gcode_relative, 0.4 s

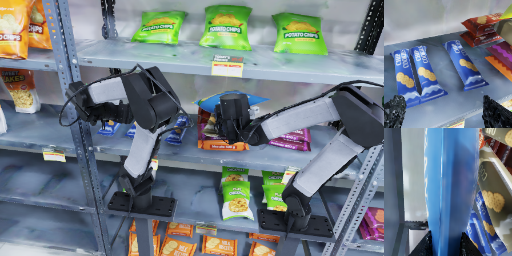R 267 11 234, 97 21 -15, -11 -19 -98, 22. L 248 338 217, 87 -36 -34, -38 -93 1, 67. Camera -566 20 636, 86 10 -50, 13 -99 3

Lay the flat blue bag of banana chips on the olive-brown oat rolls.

T1 G91 G1 X15.8 Y1.8 Z-0.4 A0.4 B0.4 C-1.7 S0.0
T2 G91 G1 X0.0 Y0.2 Z-0.3 A0.1 B0.2 C0.1 S67.0
